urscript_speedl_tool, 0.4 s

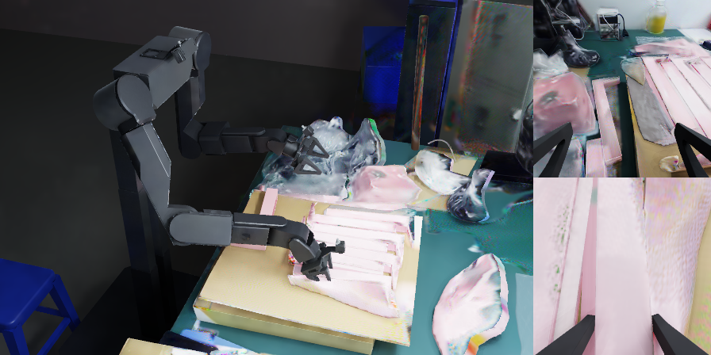R 180 1258 1324, 56 82 -12, -21 0 -98, 38. L 184 1138 1746, 89 35 -30, -32 1 -95, 99. Camera 1361, 0 56 83, 100 0 0

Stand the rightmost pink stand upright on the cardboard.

speedl(in_tool([0.073, 0.010, -0.107, -0.01, 0.00, -0.05]), a=5) # right
rq_move(255) # right
speedl(in_tool([0.000, 0.000, 0.000, 0.00, 0.00, 0.00]), a=5) # left
rq_move(2) # left
